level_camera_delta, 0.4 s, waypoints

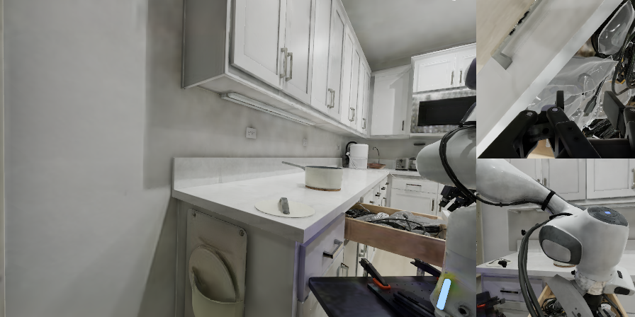R 937 212 841, -41 88 24, -91 -41 -6, 43. Camera 192, 0 4 100, 100 -4 0

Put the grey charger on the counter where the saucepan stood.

R458510574506442473499
